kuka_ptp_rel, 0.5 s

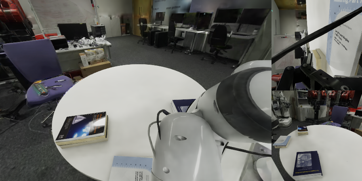R joints 33 83 59 -99 -111 46 71, 304 429 60, 81 -55 -20, -15 14 -98, 87. Camera 228 464 562, 63 -50 -60, -64 -77 -3

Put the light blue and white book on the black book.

PTP_REL {A1 -0.31, A2 -2.15, A3 -0.54, A4 -1.37, A5 1.55, A6 1.25, A7 0.32}
GRIP(85.7)
